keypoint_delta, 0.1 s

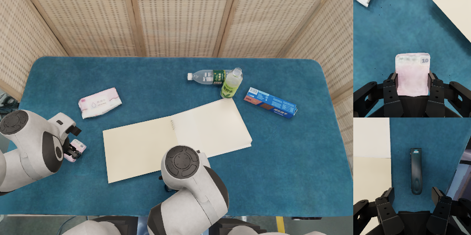R 10 759 63, -2 100 -2, 29 -2 -96, 63. L -386 825 177, 0 100 0, 83 0 -56, 45. Camera 883, 2 93 36, 100 -2 0

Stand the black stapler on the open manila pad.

R514502491509499501506500509 L500500500467500523533500477
